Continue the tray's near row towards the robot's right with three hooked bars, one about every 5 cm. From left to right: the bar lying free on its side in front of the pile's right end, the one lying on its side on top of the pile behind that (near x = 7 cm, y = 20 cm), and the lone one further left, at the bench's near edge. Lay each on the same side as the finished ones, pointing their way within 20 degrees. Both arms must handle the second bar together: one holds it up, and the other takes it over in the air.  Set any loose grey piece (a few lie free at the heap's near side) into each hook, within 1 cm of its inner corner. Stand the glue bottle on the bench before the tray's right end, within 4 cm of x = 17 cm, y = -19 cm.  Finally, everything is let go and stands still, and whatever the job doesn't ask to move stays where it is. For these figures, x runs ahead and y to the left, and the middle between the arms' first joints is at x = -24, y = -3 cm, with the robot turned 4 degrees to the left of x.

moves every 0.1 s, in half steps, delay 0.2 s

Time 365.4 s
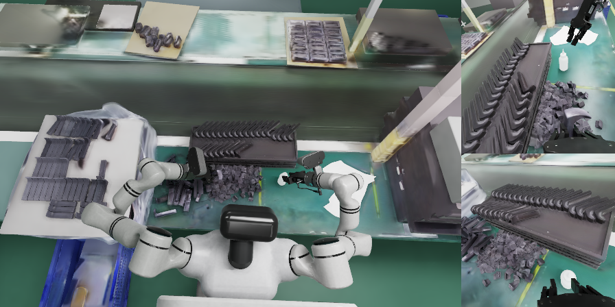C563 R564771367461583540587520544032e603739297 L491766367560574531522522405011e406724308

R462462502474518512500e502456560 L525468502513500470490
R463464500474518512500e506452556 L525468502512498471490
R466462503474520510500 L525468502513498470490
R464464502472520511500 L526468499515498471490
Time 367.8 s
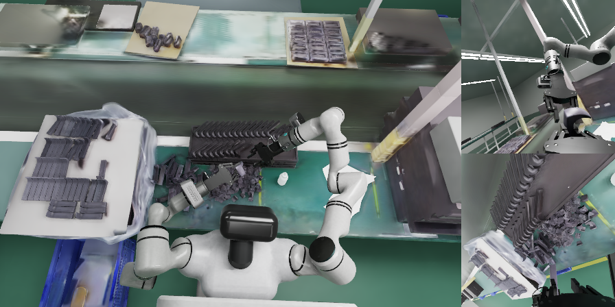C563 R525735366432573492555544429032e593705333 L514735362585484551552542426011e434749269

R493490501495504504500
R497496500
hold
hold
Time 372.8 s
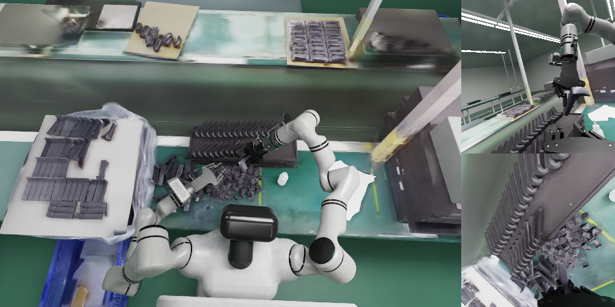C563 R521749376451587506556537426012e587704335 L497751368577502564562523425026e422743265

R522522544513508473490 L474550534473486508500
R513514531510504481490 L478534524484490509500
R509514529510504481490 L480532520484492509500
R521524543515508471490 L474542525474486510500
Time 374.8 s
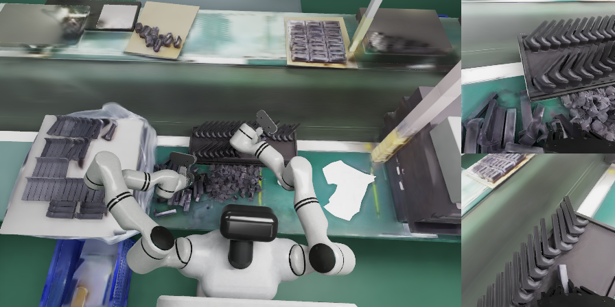C563 R539773408526587541560519423012e554701337 L472786374520586547596492474026e414682331

L494498460484486509500
L501496470490490506500e505514506
L495498464488490505500e500522503
L493504458485490505500
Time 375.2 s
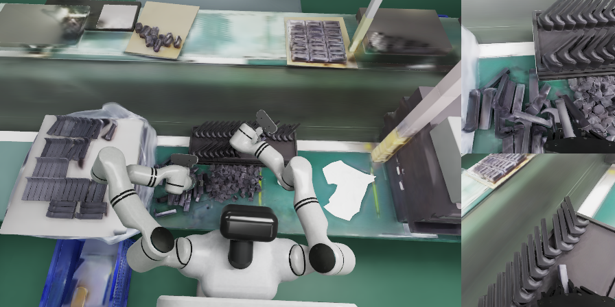C563 R538773408526587542561519423012e554701337 L469786365507593536599497488026e418680334

L492502470490490506500
L500498484495494504500
L501504489e498518501
L501510489497498500500e494524500
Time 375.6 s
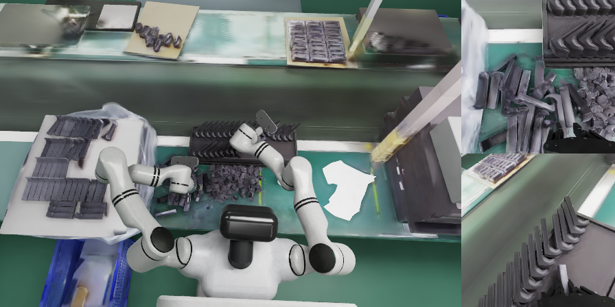C563 R538773408526587542561519423012e554701337 L468786358501596529600500496026e419683335

L498514486496496501500
L498512489
L499510490496498501500
L498510489
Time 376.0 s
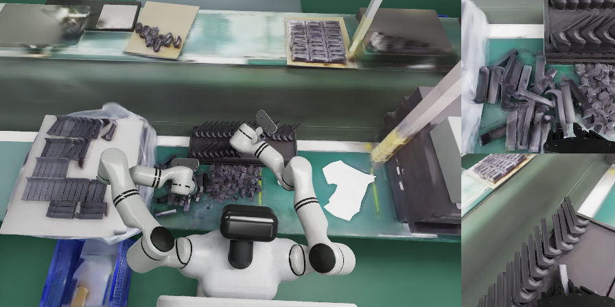C563 R538773408526587542561519423012e554701337 L468788356500596528600500498026e419686336

L500506494
L500502497
hold
hold
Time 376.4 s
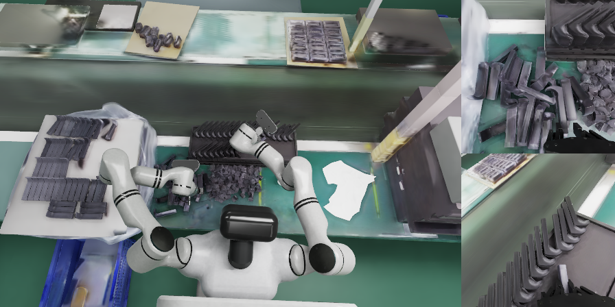C563 R538773408526587542561519423012e553701337 L468789355500596526600501498026e420687336

R500506497499500498490
R499512493
R498510491497498497490
R500512494
R502512499
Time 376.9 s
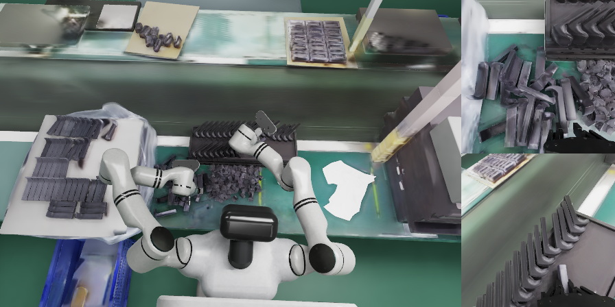C563 R538774408527587542561518423012e553701336 L468789355500596526600501498026e420687336

R500512500
R502512499
R502510499
R502510499
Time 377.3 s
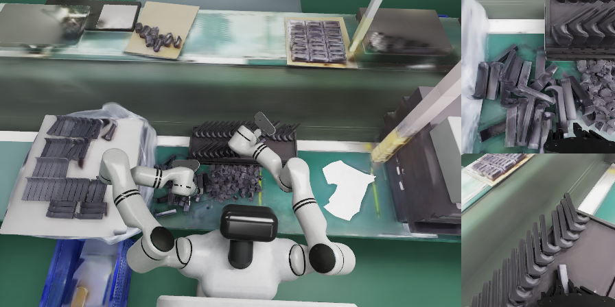C563 R538776407527587541561517423012e552702336 L468789355500596526600501498026e420687336

R500500500
R500500500
hold
hold
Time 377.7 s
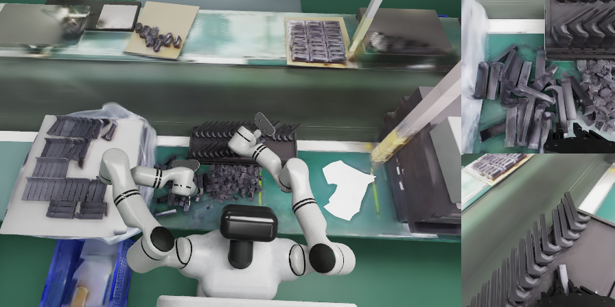C563 R538777408527587541561517423012e552703336 L468789355500596526600501498026e420687336

R499502498500500500514
R499500498500500500506
hold
hold
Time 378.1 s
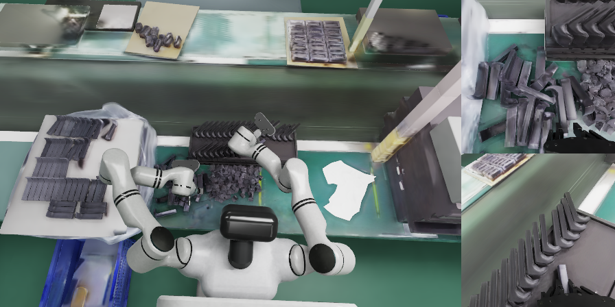C563 R538777408527587541561517423016e551703336 L468789355500596526600501498026e420687336

hold
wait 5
R499476498500498500500
R496450495
R498446491496490501515
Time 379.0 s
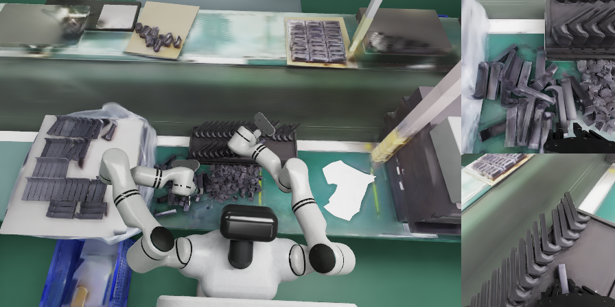C563 R538776407527587541562517423018e552702336 L468789355500596526600501498026e420687336

R495454488493480501515
R497474481489472502510
R497490479487466501500
R495500473487466501500
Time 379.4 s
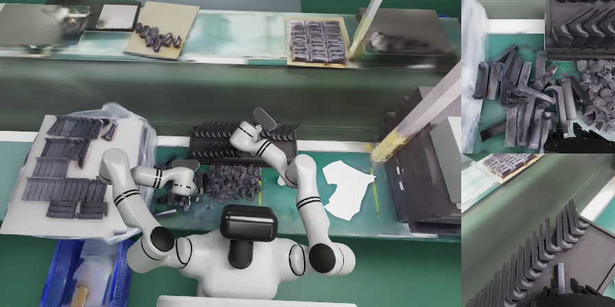C563 R536767405522589541570514430031e557699338 L468789355500596526600501498026e420687336

R489502469486466502500
R487506466486466502500
R485508465487466501500
R484510461487464501500
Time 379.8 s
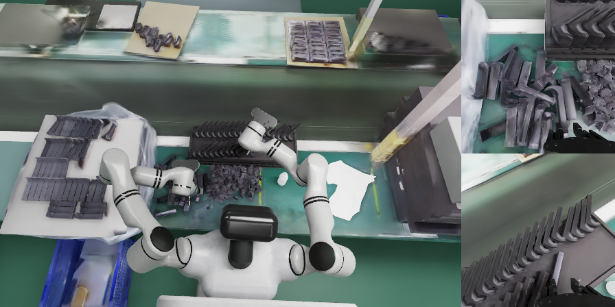C563 R534767399512592536586508450031e565699339 L468789355500596526600501498026e420687336

R483512459486464502500
R482514458486466502500
R479514455487466501500
R478516453487464501500
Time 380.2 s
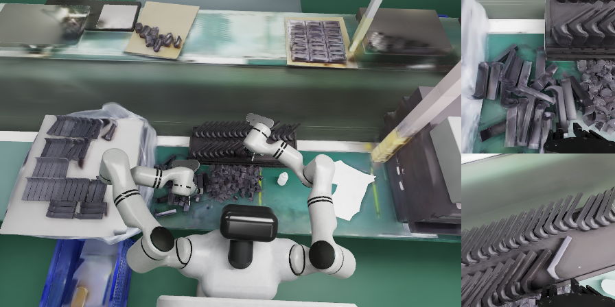C563 R530769391503596529596505474031e570700339 L468789355500596526600501498026e420687336

R478518453487464501500
R476520452486464499500
R474520449484464500500e492520497
R472522447484464500500e490522495
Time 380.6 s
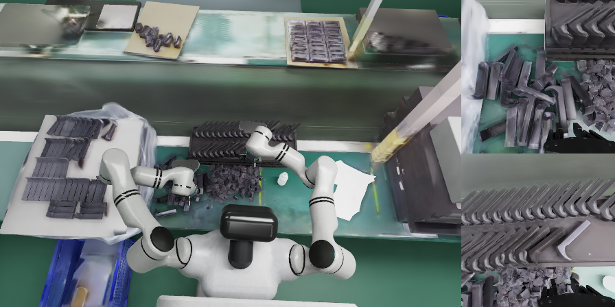C563 R526772382497598520600503500031e572702338 L468789355500596526600501498026e420687336

R475524447486464499500
R473526444487464501500
R473526444487464501500
R470526444484464500500
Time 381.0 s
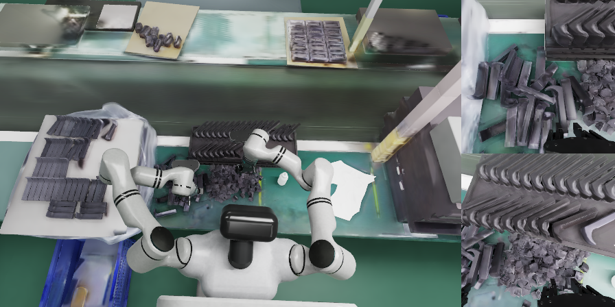C563 R520776371493599509596504527031e570705338 L468789355500596526600501498026e420687336

R470526444486464499500
R469524443486464499500
R469526440486464499500
R470526441486464499500
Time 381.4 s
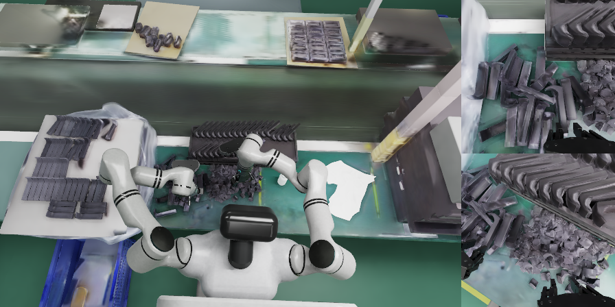C563 R514781360492600498586508551031e566708337 L468789355500596526600501498026e420687336

R470526441486464499500
R481516463492480499500
R484514469493482501500
R484516469492480499500
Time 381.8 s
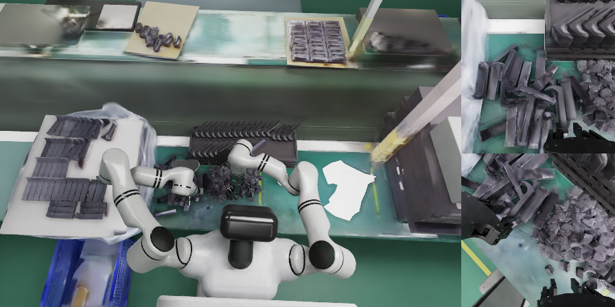C563 R509786349495599487571513569031e559710336 L468789355500596526600501498026e420687336

R482514470493484498500
R491506487499446508500
R497502497503406516500
R500500500504398517500
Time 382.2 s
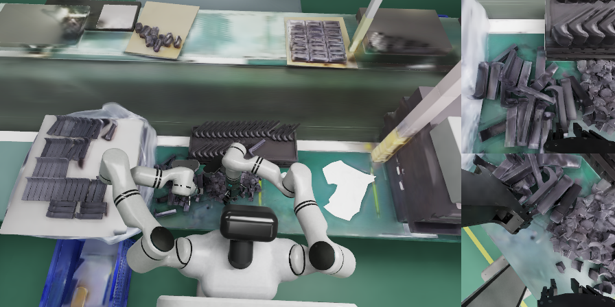C563 R506789344497598482557516581031e555710335 L468789355500596526600501498026e420687336

R498498501503396519500
R498498501503396519500
R500500503503396519500
R500500503503396519500
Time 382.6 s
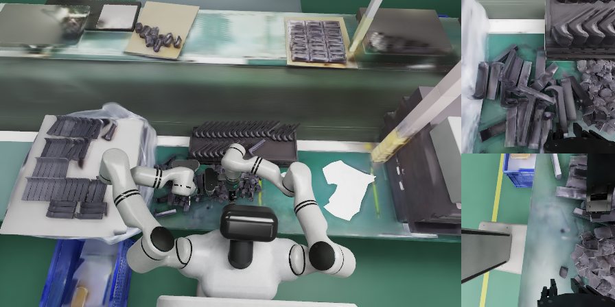C563 R506789344498598482480517597031e555709335 L468789355500596526600501498026e420687336

R500500503506398519500
R498500501506398519500
R500500500503396519500
R500512503501442510500
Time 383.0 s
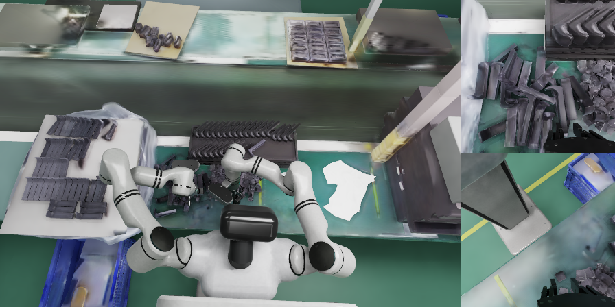C563 R506789344498599483415507552031e556708335 L468789355500596526600501498026e420687336

R500520503501490502500
R499522498
R499514498
R499512498
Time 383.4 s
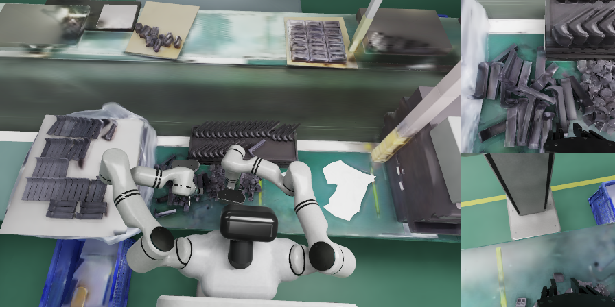C563 R506791344498599484402501520031e556709335 L468789355500596526600501498026e420687336

R500514500
R500516500
R500516500e498496501
R500516500e498494501
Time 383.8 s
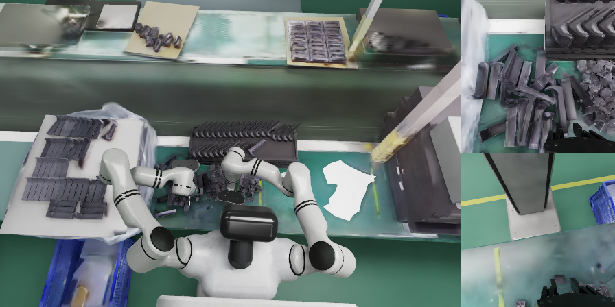C563 R506793344497599484402501520032e555710335 L468789355500596526600501498026e420687336

R498506504
hold
hold
hold
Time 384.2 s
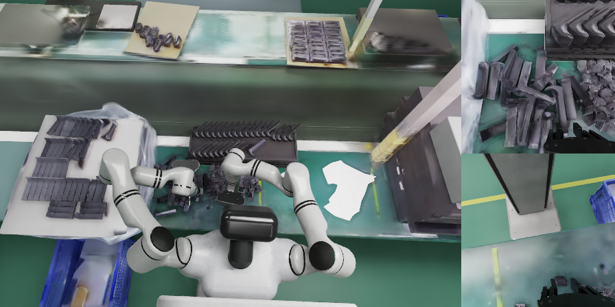C563 R506796343498599483402501520032e555710335 L468789355500596526600501498026e420687336

R498506501 L500506500500498500500
R498512504 L500512500
R497514503 L502516499
R497514503 L502514499
R497516503 L503514497500498500500
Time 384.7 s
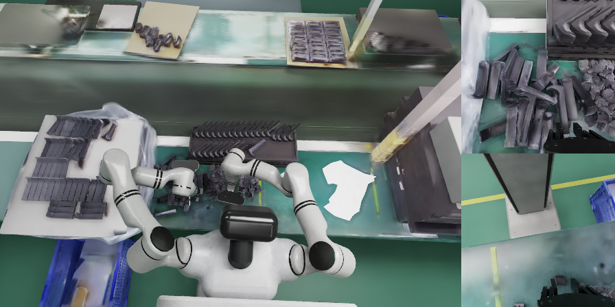C563 R505797344497599483402501520032e555710335 L467790355499596526600501499026e420688336

R497516503 L503516497e499530498
R498512501 L503514497e497530497
R497510500 L502514499
R500512500e496494501 L503514500
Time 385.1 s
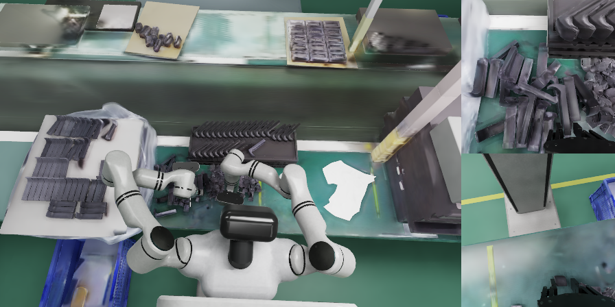C563 R505800345497599483402501520032e553711334 L467793354499596526600501500026e420692336

R500514500e496494501 L503514500500498500500
R498510501 L503516497
R498510501 L502516499
R499512498 L502516499e498528494
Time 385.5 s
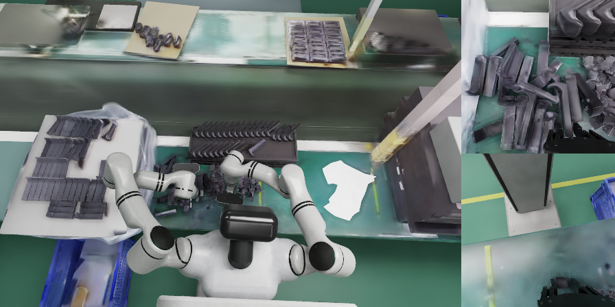C563 R505802345497599484402501520032e552711334 L467796354498596527600501501026e420695336

R502510499 L504510499e495526494
R502506499500500500468 L503506497499498498474
R500502500500500500468 L503502500500498500474
R499500498500500500480 L503500500500500500485
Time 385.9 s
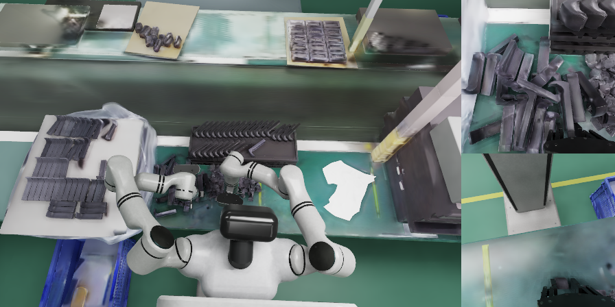C563 R505804345497599484402501520026e552711334 L467798354498596526600501502021e419699335

R499500498500500500480 L503500500500500500488
R499500498500500500480 L503500500500500500488
R500500500 L503500500500500500488
R500500500
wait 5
R500472500 L500482500
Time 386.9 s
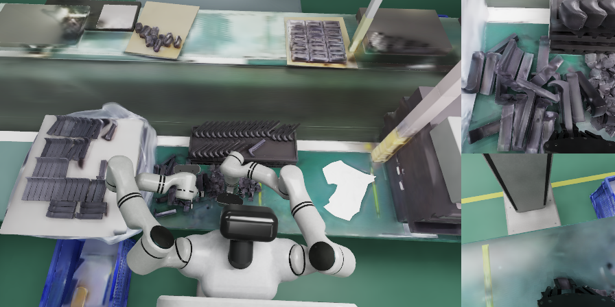C563 R505804345497599484402501520020e552711334 L468798354498596526600501502013e419699335

R500444500 L500464500
R507426508501508502490 L497454503
R515422514503516500490 L494454502
R523428523504526499490 L495472504
R528436529506532500490 L495490504
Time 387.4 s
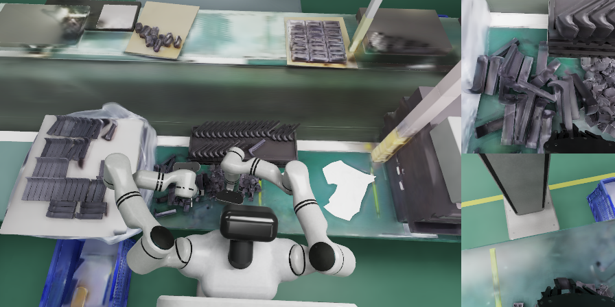C563 R505793345497599484403500524020e556706336 L468792354498597526600501502013e419695336

R530444532507536502490
R533448535506538500490
R533452538506536500490
R533456541506536500490
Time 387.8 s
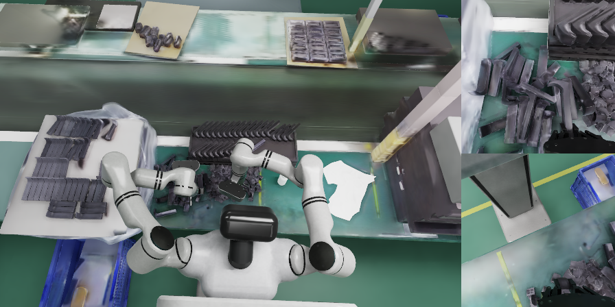C563 R510781350493599489411499547020e564700339 L468789354498596526600501502013e419692336

R535462544506536500490
R535466546506538500490
R535470549506538500490
R535474552507538499490
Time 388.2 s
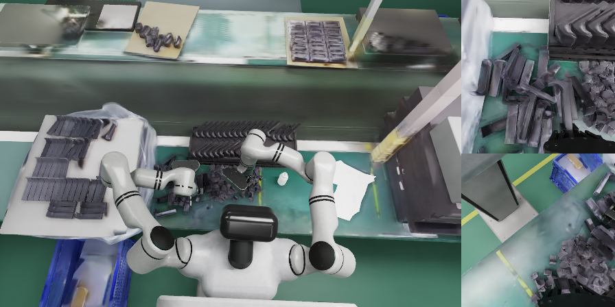C563 R516772358491599495427497568020e571695339 L468789354498596526600501502013e419692336

R537480558507538499490
R537482558506538500490e517498498
R538488562507538502490e511502498
R540494564506538500490
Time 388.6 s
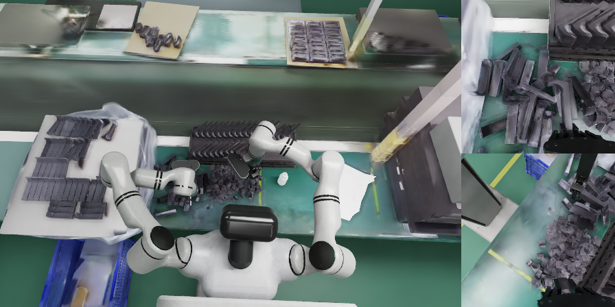C563 R523768369491600502448493585020e575692339 L467789354498596526600501502013e419692336

R536498566506538500490
R535500568506536500490
R522500544504522499490
R521504543504520499490
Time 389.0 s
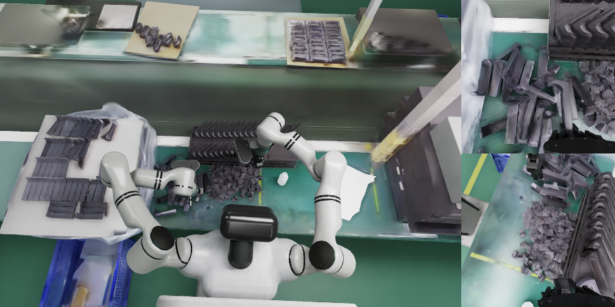C563 R531767382491599509473489596020e576692339 L467789354498596526600501502013e419692336

R522508553504526502490
R525508547503524500490
R517506538503518500490
R513506536503516500490
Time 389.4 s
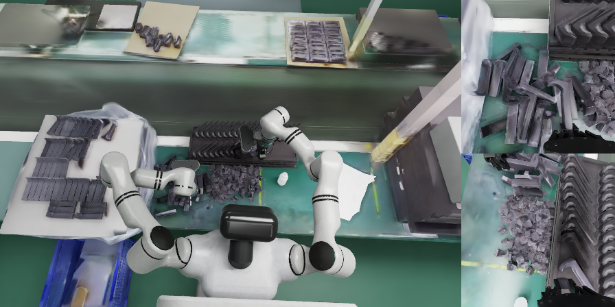C563 R536768392493599513490487599020e573691339 L467789354498596526600501502013e419692336

R516506534504516499490
R508506522503510500490
R504502510498550507490
R500500503495594515490
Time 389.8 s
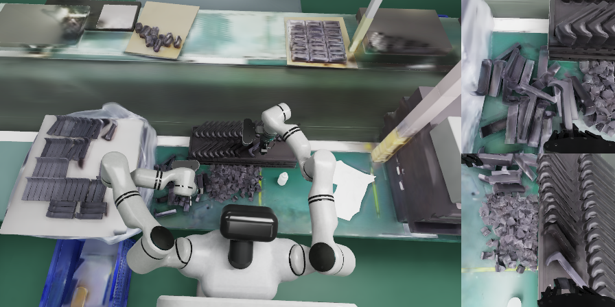C563 R539769399495599516502484599020e568691339 L467789354498596526600501502013e419692336

R498498501494604518490
R501500502494604518490
R503500500494604518490
R502500499494604518490
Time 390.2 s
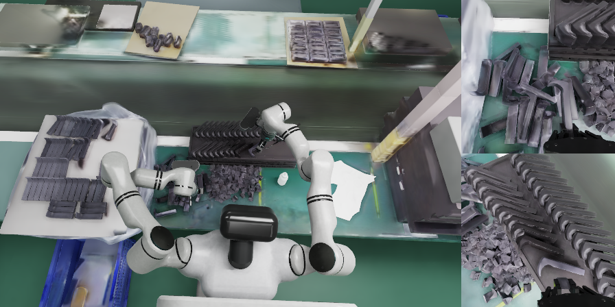C563 R539769400495599516564491576020e567691339 L467789354498596526600501502013e419692336

R499508498497558508490
R499516498498510501490e494518500
R496518498e496520498
R500512497
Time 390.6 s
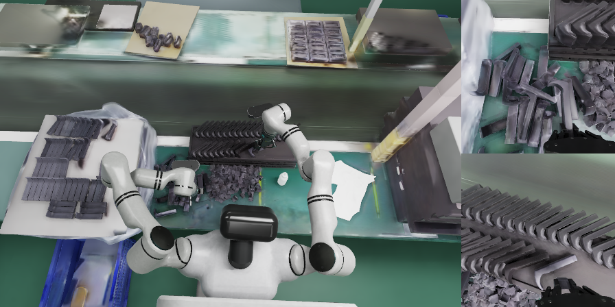C563 R539770400494599516595501531020e568692339 L467789354498596526600501502013e419692336

R497510497
R496512498
R496514498
R499514498
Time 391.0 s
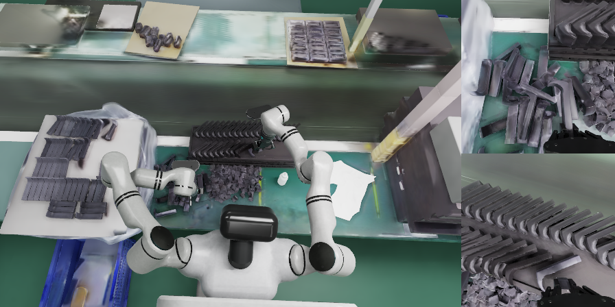C563 R538772399494599516595501532020e567695339 L467789354498596526600501502013e419692336

R500508500
hold
hold
hold
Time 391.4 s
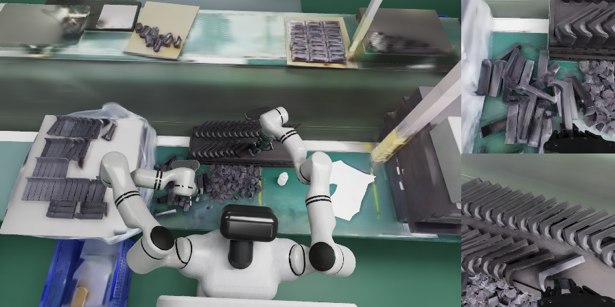C563 R538774399494599516595501532020e566696339 L467789354498596526600501502013e419692336

hold
R497508500500502500490
R492516499500504500490
R490518498
R492514497
R496508498500502500514
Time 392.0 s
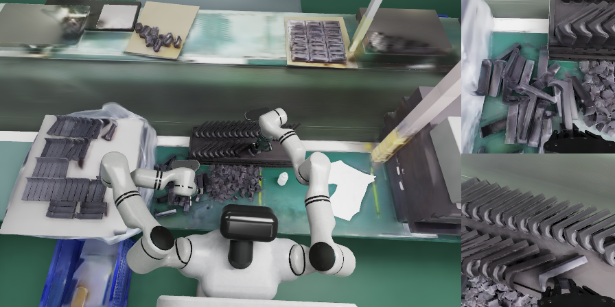C563 R537776399494599516595501530020e566697339 L467789354498596526600501502013e419692336

R499502498500500500505
R500500500
hold
hold
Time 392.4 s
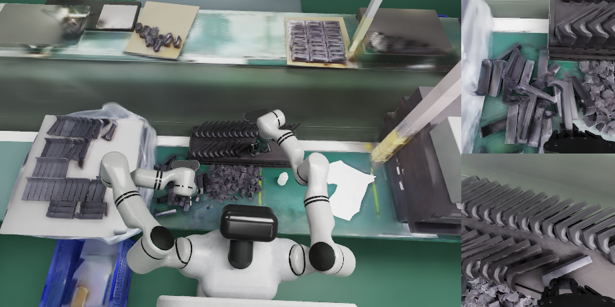C563 R536778399494599516595501530026e565697339 L467789354498596526600501502013e419692336

hold
hold
R500486500
R500472500
R501468502
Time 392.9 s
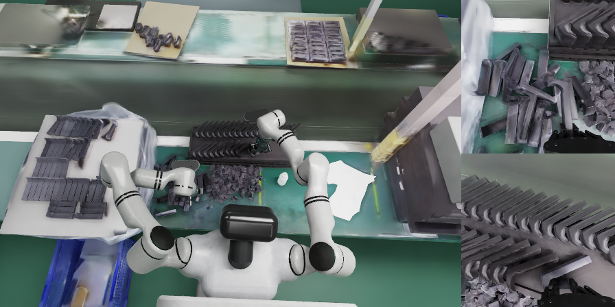C563 R536777399495599516595501530025e565697339 L467789354498596526600501502013e419692336

R503472503
R522484507
R542494511
R550504512
